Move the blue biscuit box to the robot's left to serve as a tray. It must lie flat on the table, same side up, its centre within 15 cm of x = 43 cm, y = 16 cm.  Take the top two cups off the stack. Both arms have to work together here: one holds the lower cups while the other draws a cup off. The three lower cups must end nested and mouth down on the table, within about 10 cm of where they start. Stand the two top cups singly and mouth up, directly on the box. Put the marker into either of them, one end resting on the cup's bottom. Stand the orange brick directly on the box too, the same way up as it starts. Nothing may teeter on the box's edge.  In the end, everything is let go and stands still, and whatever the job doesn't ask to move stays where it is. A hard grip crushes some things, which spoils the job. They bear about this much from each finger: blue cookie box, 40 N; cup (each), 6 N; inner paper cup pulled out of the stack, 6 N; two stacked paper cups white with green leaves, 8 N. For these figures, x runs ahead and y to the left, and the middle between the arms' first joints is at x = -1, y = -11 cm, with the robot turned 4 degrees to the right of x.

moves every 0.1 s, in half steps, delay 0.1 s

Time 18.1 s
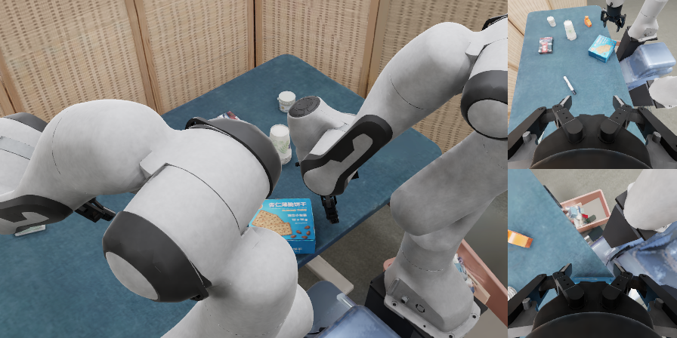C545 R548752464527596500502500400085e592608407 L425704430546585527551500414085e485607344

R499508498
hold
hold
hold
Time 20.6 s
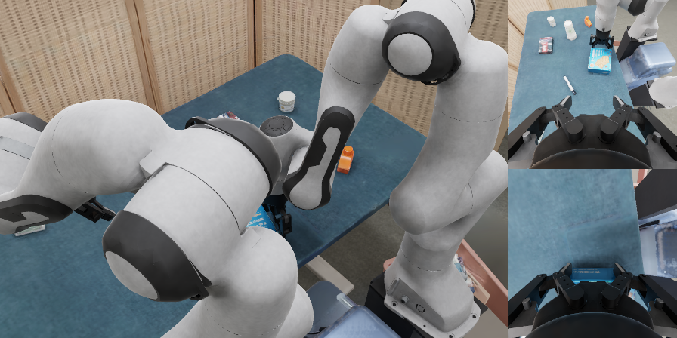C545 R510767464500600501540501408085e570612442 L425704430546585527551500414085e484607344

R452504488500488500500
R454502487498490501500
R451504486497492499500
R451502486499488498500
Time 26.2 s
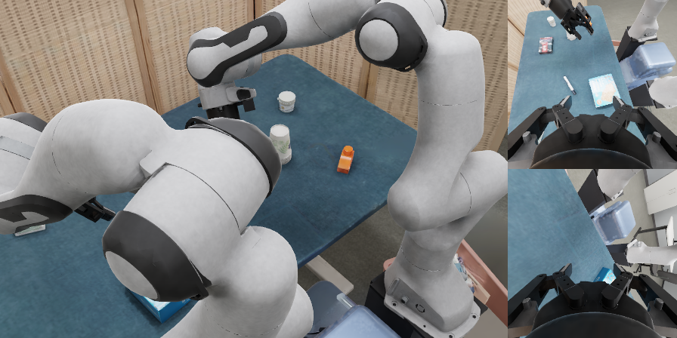C545 R490730477521577440498439420085e565621460 L425704430546585527551500414085e484607344

R524476534476526485500
R524478534478526484500 L511506520501502497500
R526478536478526484500 L520512542504502492500
R523482533479524486500 L528520562505502488500
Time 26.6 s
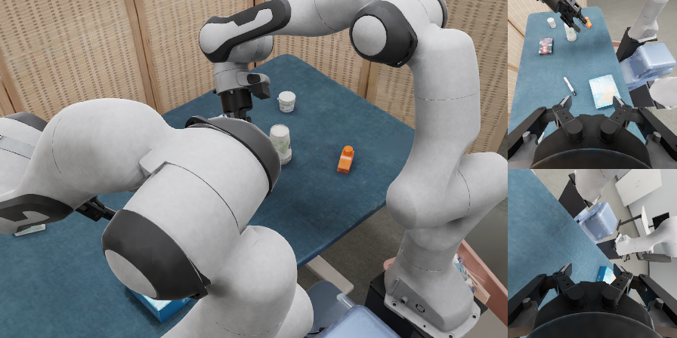C545 R496726485517565426475430433085e566626468 L426704432548584527550500413085e484607346

R521486531481522487500 L525522565506502487500
R514490523484516490500 L520516555505502490500
R513488521485516492500 L522514554505502490500
R514488525484520490500 L525516557505504490500
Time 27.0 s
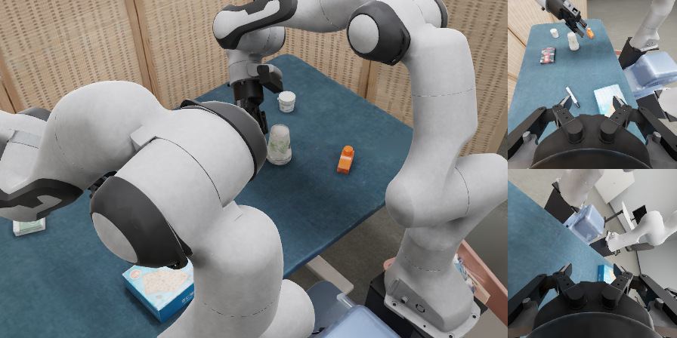C545 R501724491511554416459426447085e568630474 L431708444555578529549499413085e480608355

R517490526484518490500 L526516555505502490500
R517490526484518490500 L524518555505502490500
R514490525484518488500 L525514557507502489500
R514490523487518492500 L523516553505502490500
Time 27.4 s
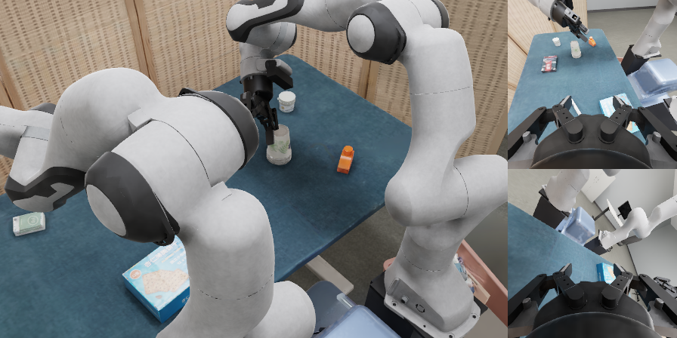C545 R504723496503544410446426461085e569634479 L437712455561573531547499412085e477610364

R517492528485518492500 L525520557505502490500
R515492527484520490500 L525516557506502487500
R512492525484518490500 L521514552505504488500
R515496527484518490500 L522516556505504490500
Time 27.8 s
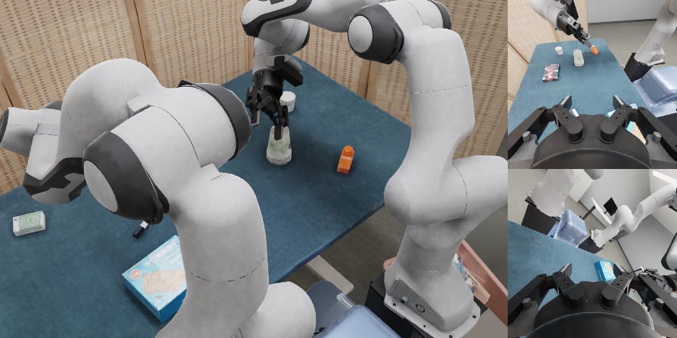C545 R508722502494535407435427477085e572638483 L442716467568566533545498411085e474613374

R517494526484520490500 L525514559507502489500
R514496525487518492500 L524514555505502490500
R517498528485518492500 L523520553503502491500
R513496527484518490500 L523514560505502488500
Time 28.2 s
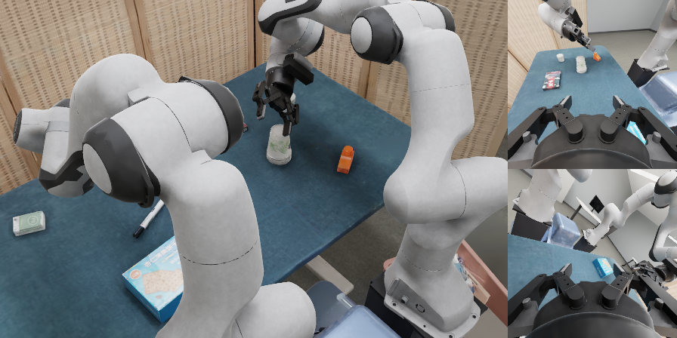C545 R512723508484527405427432493085e575642487 L447719478573559534543498410085e471617383

R510500526485518492500 L523512553505502490500
R517502528487520492500 L522518556505504490500
R518502530484520490500 L523516558507502489500
R516502529485518492500 L523514553505502488500
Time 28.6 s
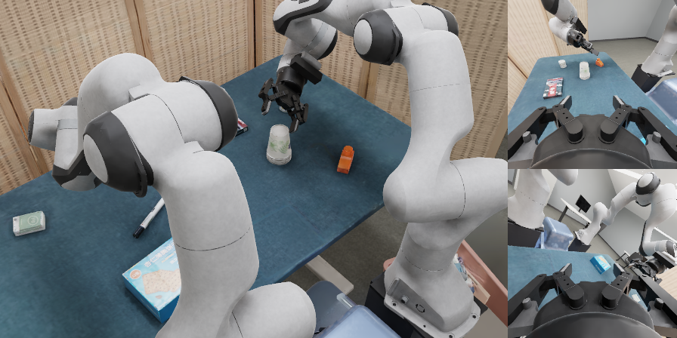C545 R516724513473519406422439510085e578646490 L453723490578552535541499409085e468623392

R516506529485518492500 L525518553505502490500
R514508529486520488500 L526516555506504487500
R513504527487518492500 L523516553505504490500
R516508529485520492500 L529522552505504490500
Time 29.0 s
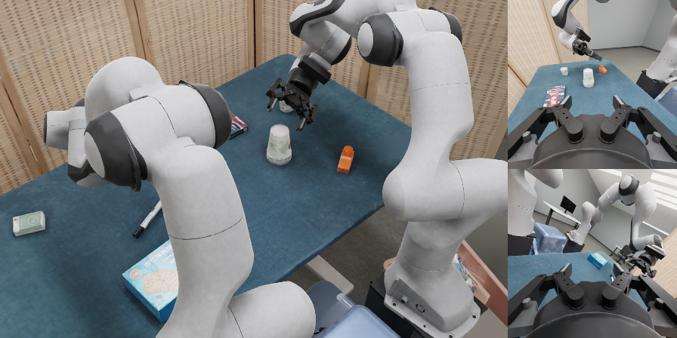C545 R520727520461511409419448528085e581650494 L459727502584543535539499408085e465631400

R516512529484520490500 L535520550506502487500
R513510527487520492500 L535518543505502488500
R516512529487518492500 L538528540505502488500
R512514530486520490500 L543524541505504488500
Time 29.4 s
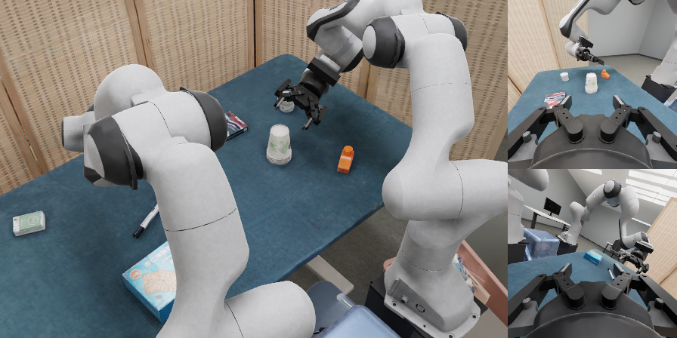C545 R523729524451506413420458542085e585653496 L466731510587535535538499407085e463639407

R511516528487518492500 L541522537505504488500
R516522531487520492500 L544528532503502491500
R517524534486520490500 L547526527505502488500
R517524532487520492500 L548526525505502490500
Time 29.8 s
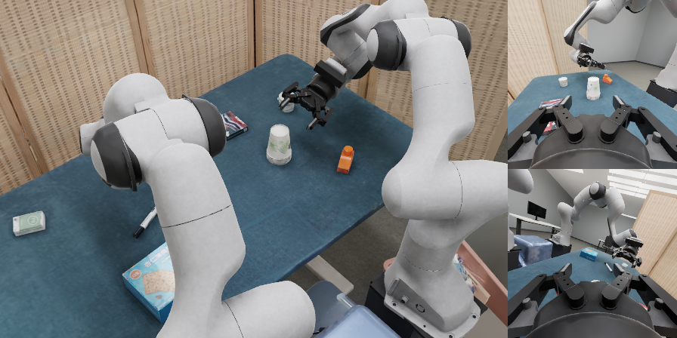C545 R527734530441503420423470556085e588656497 L475737517590526535536499407085e462647412

R518526530487520494500 L550532526505504490500
R515530533486520490500e498520507 L551532521503504489500
R514528531489518491500e494518506 L550526518503504489500
R513526527489516493500 L545528517503502491500
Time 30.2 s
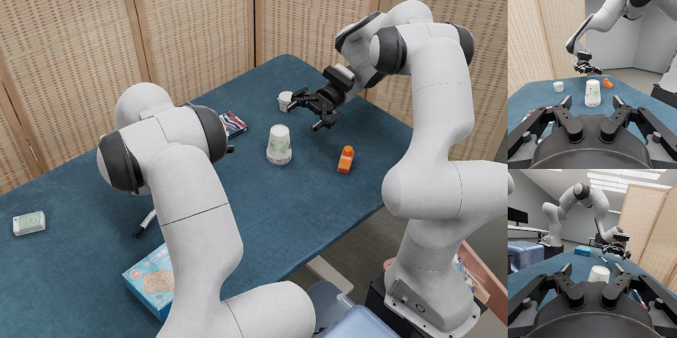C545 R531741536430501429430482569085e590660499 L486743521593517533534499406085e462654416

R510522524489516493500 L538522515504502492500
R512520525490516495500 L536518514502502493500
R511514520492512496500 L531516511503502495500
R503508516495508497500e485506500 L519510507
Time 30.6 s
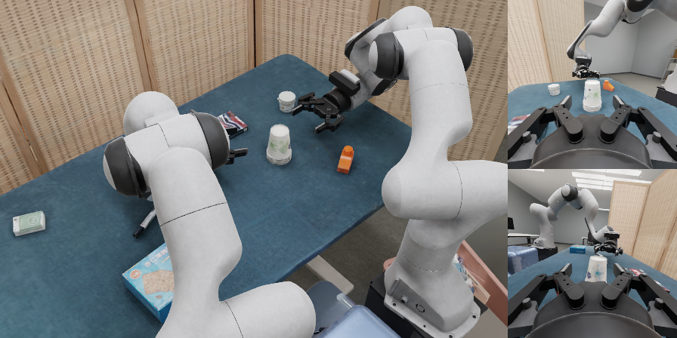C545 R534747541423500436436492576085e591664500 L493748524594510532533500405085e462661419

R500506515497508497500e479504500 L514508506501500497500
R502506512497508497500 L514508506
R504508511497508499500 L516510505499502498500
R508506512496508499500 L514510506499502498500
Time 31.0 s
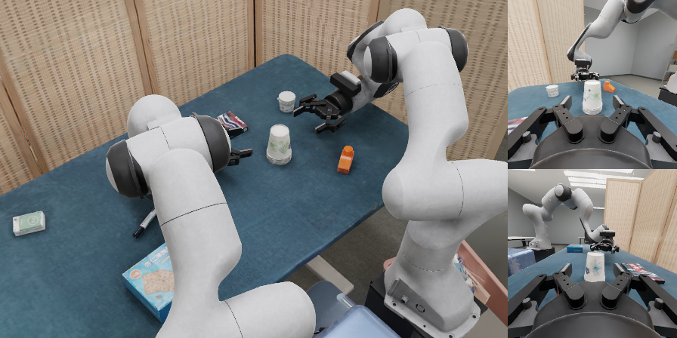C545 R534749543421501439439497579085e589665501 L497749525594508532532500405085e463663421

R506506513496508499500 L513508506
R504506511497508499500e485508500 L514508504501502497500
R502504512497506499500e479508500 L511506503
R499498504 L507502502
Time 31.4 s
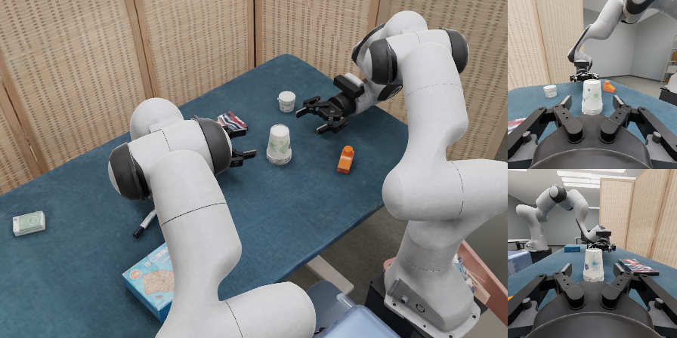C545 R536751545418501443443501582085e589666501 L499751526595506532532500405085e463666421

R497498503
R501496504
R502496506
R499494504
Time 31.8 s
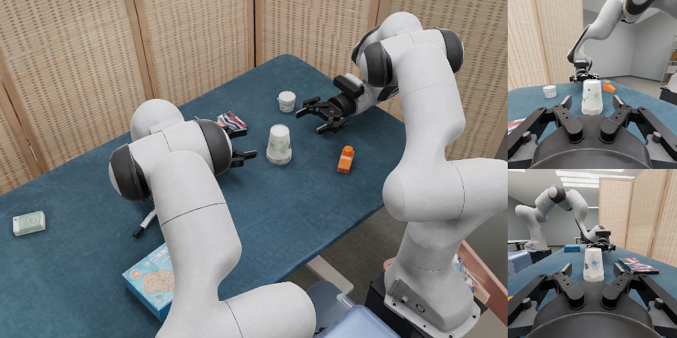C545 R536752545418501443443502582085e587667501 L499751526595505531531500405085e463666422

R499494503
hold
hold
hold
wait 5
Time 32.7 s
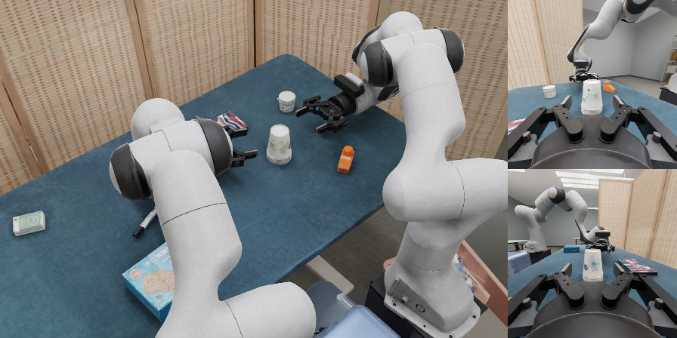C545 R536751545418500443443501582085e587667501 L500751526595506531531500405085e463666422

L514512506499500498500
L531524511
L548530520501498496500
L554526525
L552510523503500495500
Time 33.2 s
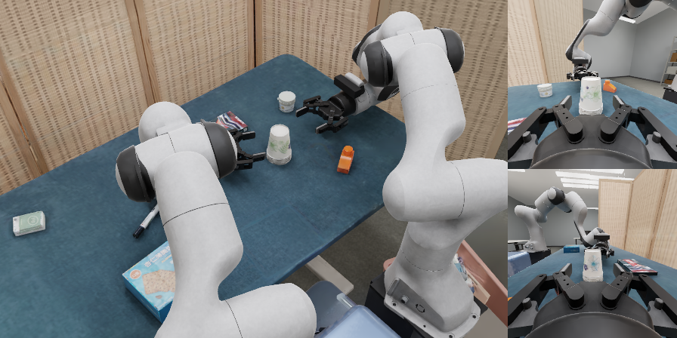C545 R536751545418500443443501582085e587667501 L507755528595505531531499405085e465669423

L547502523
L542498520503498495500
L537502517
L530500514
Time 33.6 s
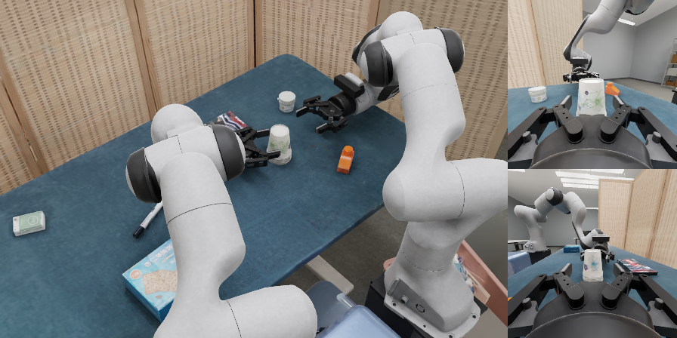C545 R536751545418500443443501582085e587667501 L517756532595502531531499405085e469673425

L523500512
L516500512501500497500
L516502510
L513502508
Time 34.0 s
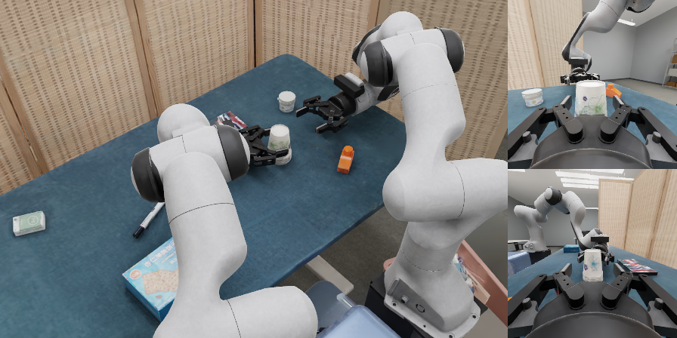C545 R536751545418500443443501582085e587667501 L522756533595501531531499405085e471673426

L506500506
L506498506
L509498508
L515500508
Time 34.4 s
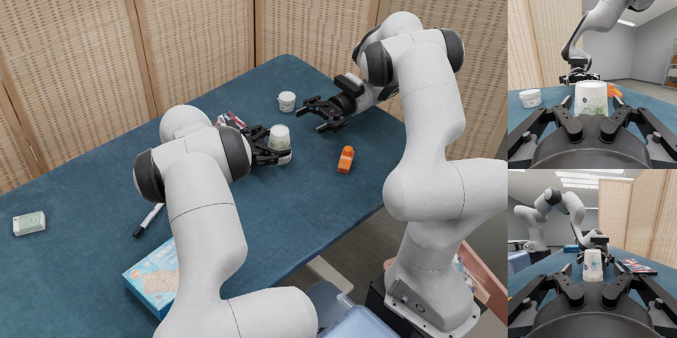C545 R536751545418500443443501582085e587667501 L524756534595501531531499405085e472674426

L511500507
L502500506
L495500504
L497500503
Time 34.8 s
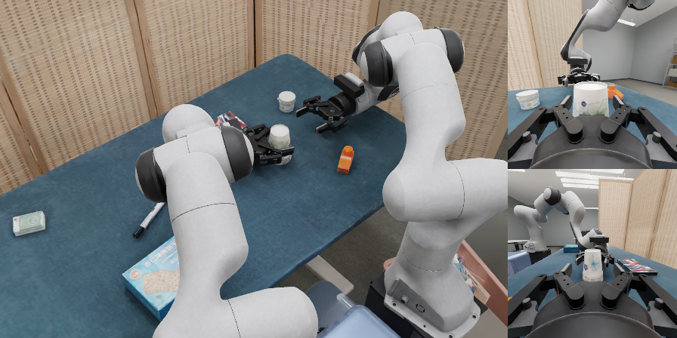C545 R536751545418500443443501582085e587667501 L525756534595501531531499405085e472674427

hold
hold
hold
hold
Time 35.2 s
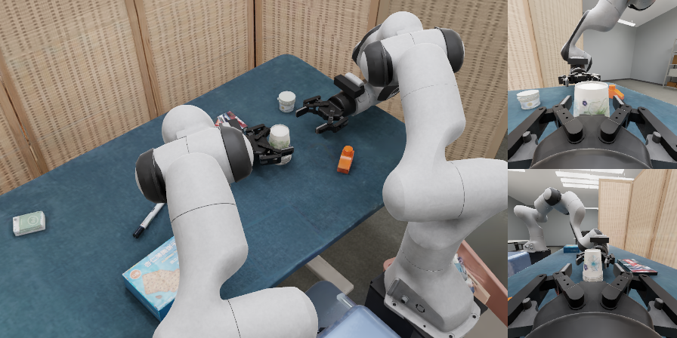C545 R536751545418500443443501582085e587667501 L525756535595501531531499405085e472675427

hold
hold
L500500500502500499475
L500500500500500500475
L500500500500500500478
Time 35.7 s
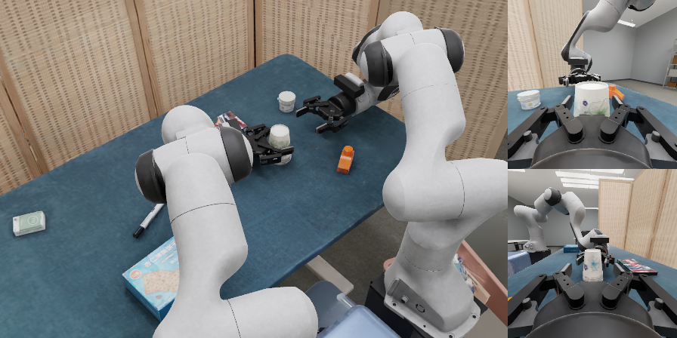C545 R536751545418500443443501582085e587667501 L525756535595501531531500405077e472675427

L500500500500500500488
hold
hold
hold
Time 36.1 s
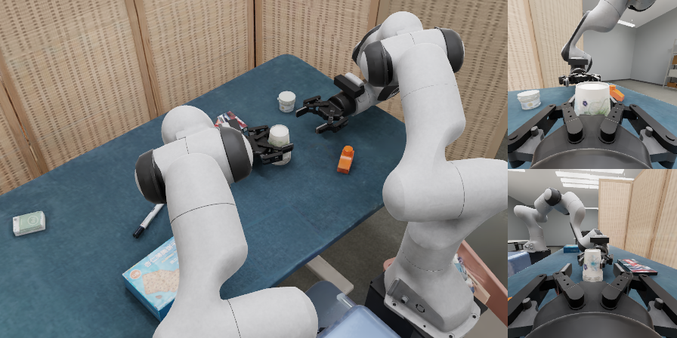C545 R536751545418500443443501582085e587666501 L525756535595501531531500405060e472675427

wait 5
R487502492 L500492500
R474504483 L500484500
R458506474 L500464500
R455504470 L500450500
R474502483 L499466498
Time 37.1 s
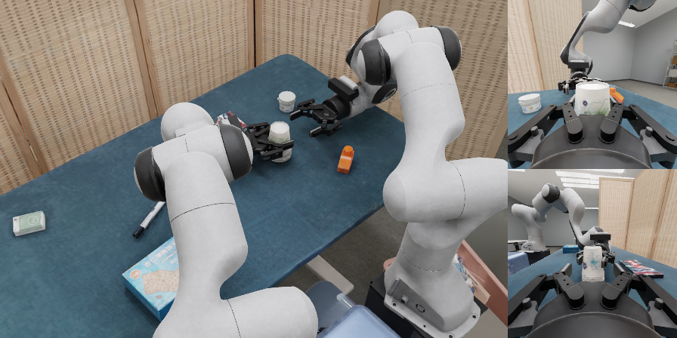C545 R530752541418500443443501582085e584665500 L525752535595500531531500405060e472672426

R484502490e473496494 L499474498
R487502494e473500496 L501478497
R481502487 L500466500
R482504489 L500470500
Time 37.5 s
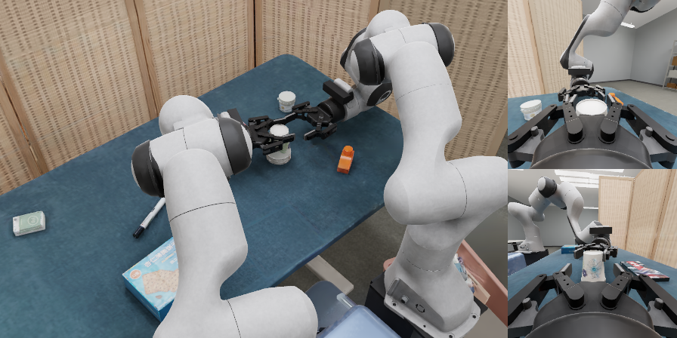C545 R526752538418500443443501582085e580663499 L525746535595500531531500405060e472668425

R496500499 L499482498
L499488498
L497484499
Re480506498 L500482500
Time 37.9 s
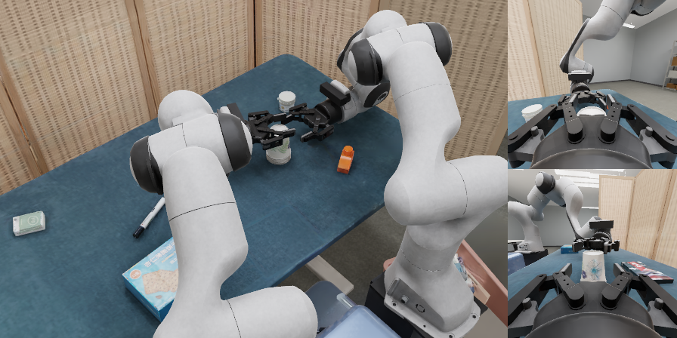C545 R525752538418500443443501582085e578662499 L525742535595500531531500405060e472664424

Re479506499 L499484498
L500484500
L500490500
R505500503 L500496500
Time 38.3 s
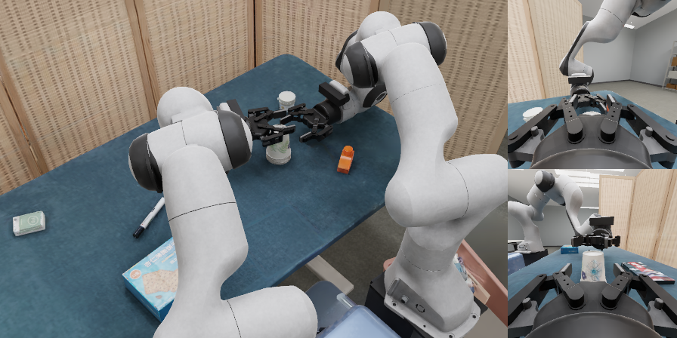C545 R524752537418500443443501582085e576663498 L525739535595500531531500405060e472662423

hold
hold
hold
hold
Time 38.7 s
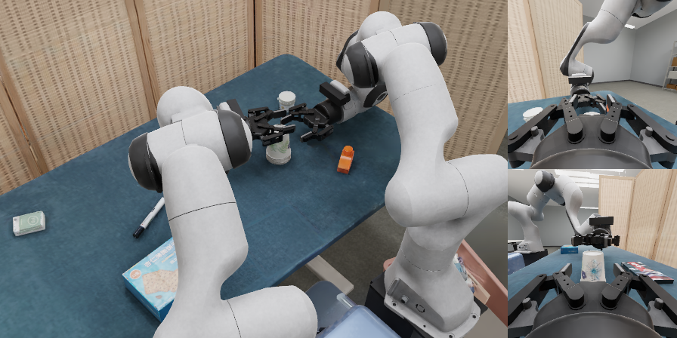C545 R525752538418500443443501582085e576663498 L525739535595501531531500405060e472662423

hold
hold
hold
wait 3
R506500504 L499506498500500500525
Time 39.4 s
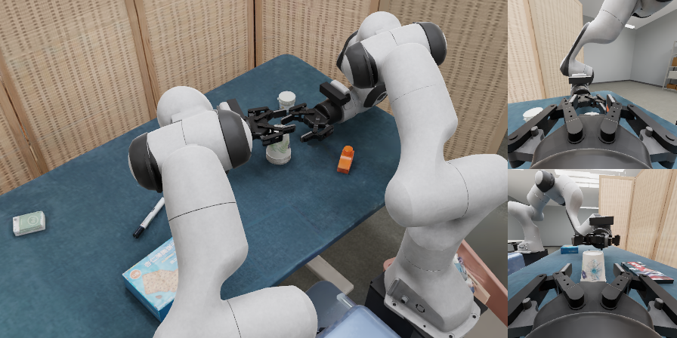C545 R525752538418500443443501582085e576663498 L525739535595501531531500405060e472662423

R509500508 L497514499500500500525
R514500510 L497522499500500500522
R513500508 L498526501502500499513
R508500504 L499536503
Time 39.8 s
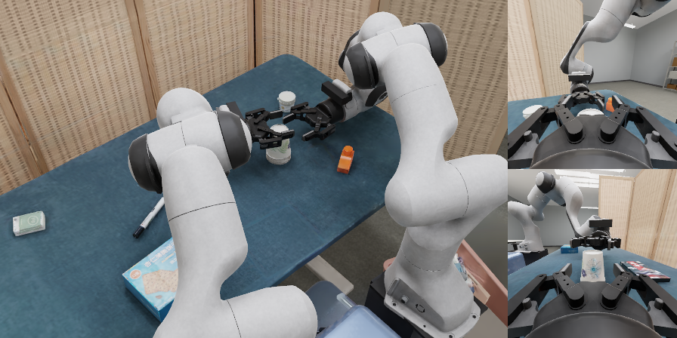C545 R526752539417500444444501583085e577664499 L525742535595501532532499405083e471663424

L499542504
Re485506499 L501532502
Re483506499 L501524502
L501520502
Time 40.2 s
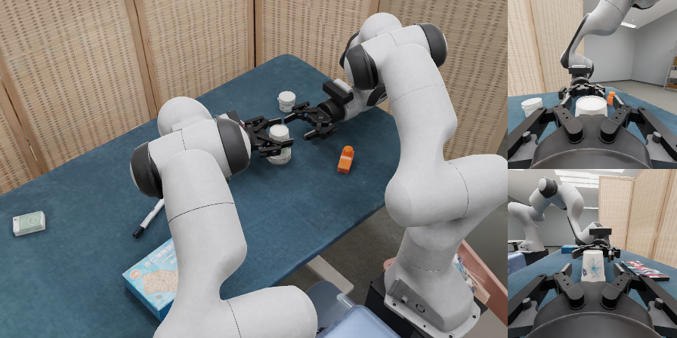C545 R527752539418500443443501582085e577664499 L524748535595500532532500405085e471669425

L501526502
R505500503 L503524501
L503514501
L501512502
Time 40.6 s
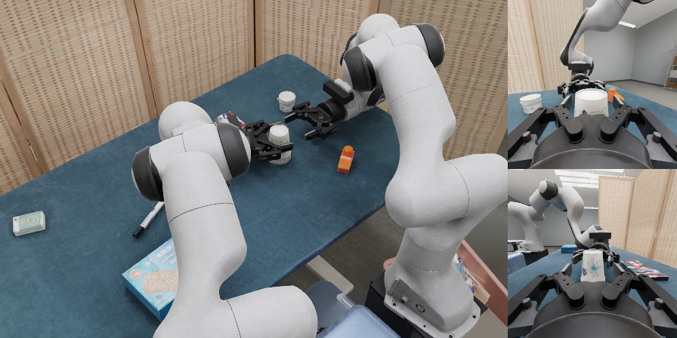C545 R527752540417500444444501583085e575665499 L525752535595500532532500405085e471672426

Re482506497 L500516500
Re482506497 L501518502
L503516501
L503512501
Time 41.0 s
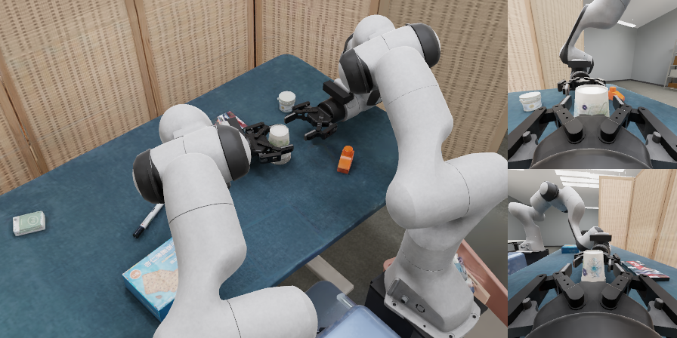C545 R527752539418500443443501582085e574666498 L525755535595500532532500405085e471674426

L500510500
L498504501
hold
hold
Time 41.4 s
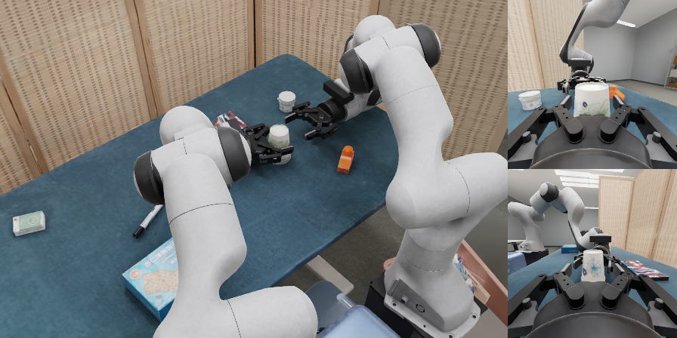C545 R527752539417500443444501583085e574666498 L525756535595500532532500405085e471675426

hold
hold
hold
hold
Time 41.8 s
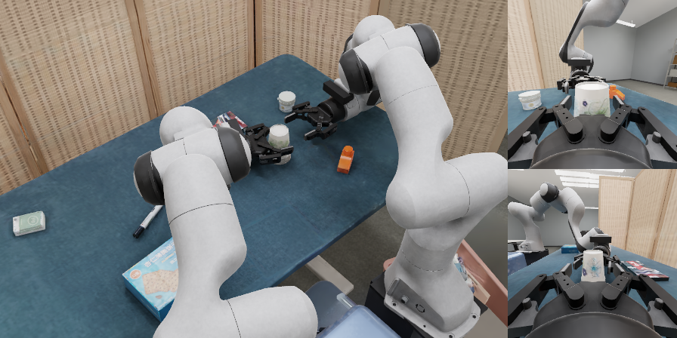C545 R527752539418500443443501582085e573666498 L525756535595500532532500405085e471675427

hold
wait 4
L502500499499500498475
L500500500499500498475
L501500502500500500478
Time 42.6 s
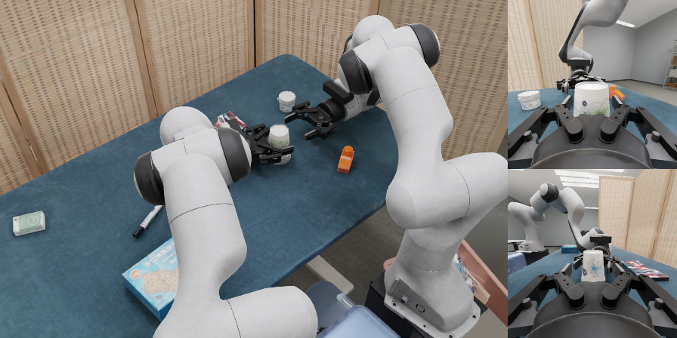C545 R527752539418500443443501582085e573666498 L525756535595500531531500405077e471676427

L501498502500498500487
hold
hold
hold
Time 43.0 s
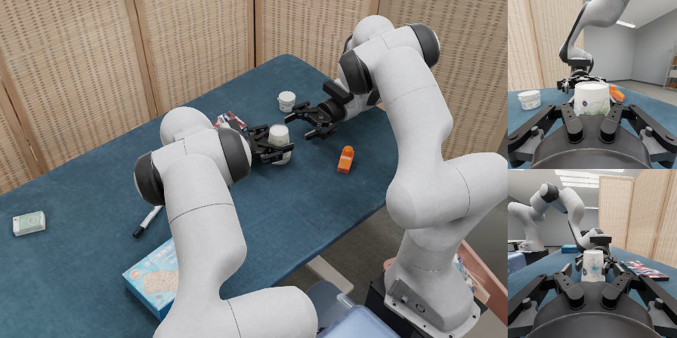C545 R527752539418500443443501582085e573666498 L525756535595500532532499405060e471676427

hold
hold
hold
hold
hold
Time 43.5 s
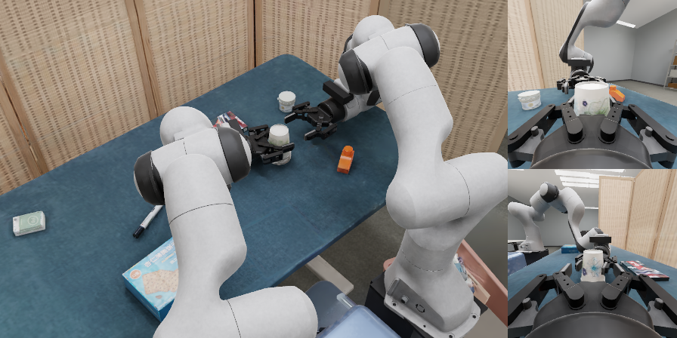C545 R527752539418500443443501582085e573666498 L525756535595500532532500405060e471675426

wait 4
L500492500
L500484500
L498466501
L498454501
L499446498
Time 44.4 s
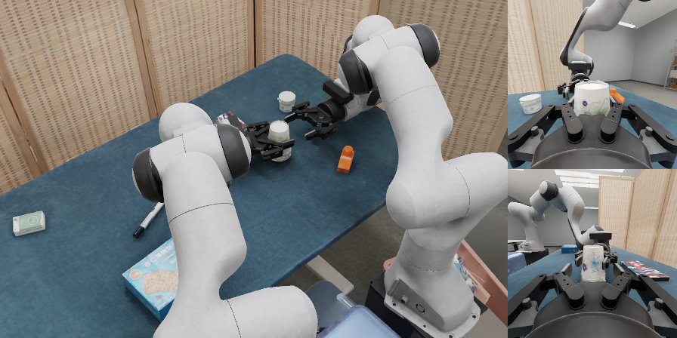C545 R527752539418500443443501582085e573666498 L525751535595500532532500405060e471672426

L501446497
L501452497
L500456500
L498476501
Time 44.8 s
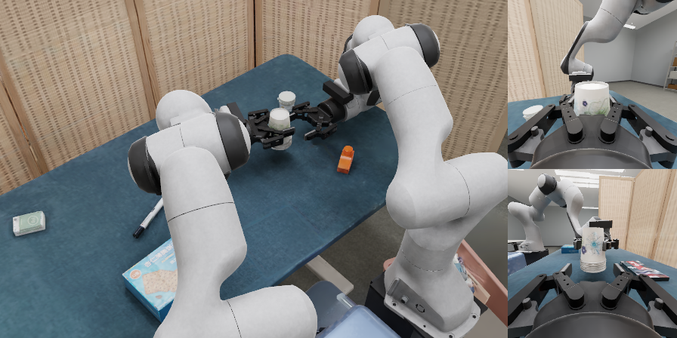C545 R527752539418500443443501582085e573666498 L525740535595500532532500405060e471664424

L500494500
L500506500
hold
hold
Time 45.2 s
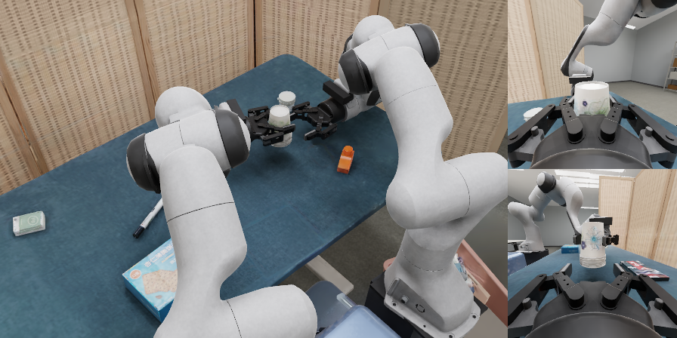C545 R527752539418500443443501582085e573666498 L525739535595500532532500405060e471662423

hold
hold
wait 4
R485500492
R472500484
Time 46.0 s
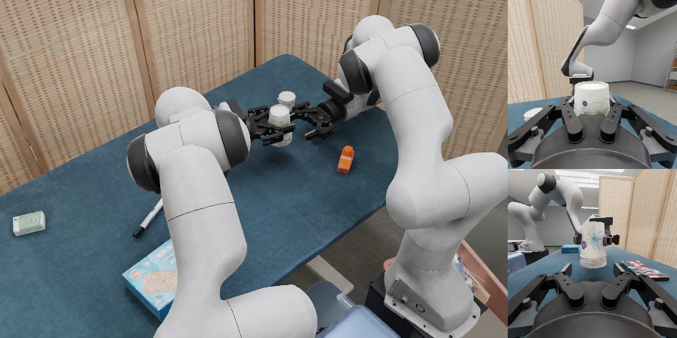C545 R527752539418500443443501582085e573665498 L525739535595500532532500405060e471662423

R458500474503500501500
R457498472
R476498485
R482500489
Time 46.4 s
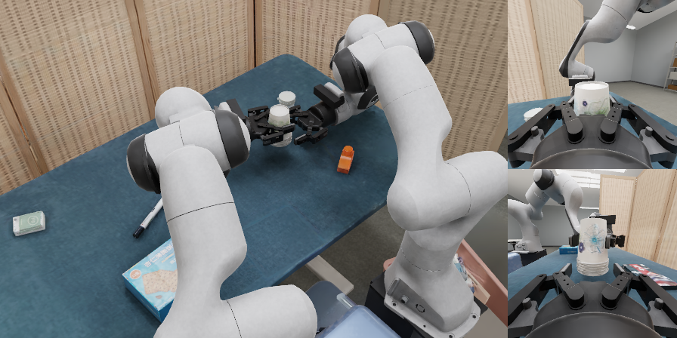C545 R519752534418500443443500582085e569663496 L525739535595500532532500405060e471662423

R484500488
R477500482
R481500487
R487498494e483498493
